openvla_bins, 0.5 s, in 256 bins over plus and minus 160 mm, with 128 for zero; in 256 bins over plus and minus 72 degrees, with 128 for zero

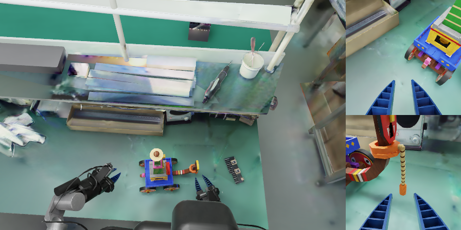R 145 343 1282, -34 -69 63, 94 -30 18, 36. L -272 278 1150, 48 -19 86, 75 60 -28, 26. Camera 1356, 2 -45 -89

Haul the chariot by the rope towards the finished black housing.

124 121 134 128 128 128 90 128 128 128 128 128 128 67
